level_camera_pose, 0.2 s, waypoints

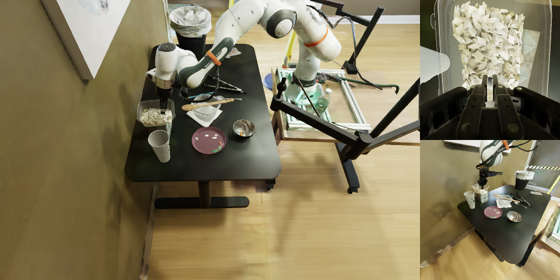R -233 849 816, -19 98 -6, -13 4 99, 10. Camera 1037, 0 80 60, 100 0 0
R442712454481598494487504599010

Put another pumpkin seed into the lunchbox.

R442712454481598494487504599003
